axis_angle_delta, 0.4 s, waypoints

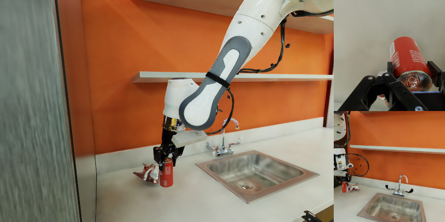R 515 238 249, 22 8 -97, -28 96 2, 57. Camera -44 462 547, 92 -38 -13, -38 -92 -3

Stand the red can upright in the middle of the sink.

position: 0.6 -18.0 0.5; rotation: -0.05 -0.10 -0.99 10.5; gripper: 1.7
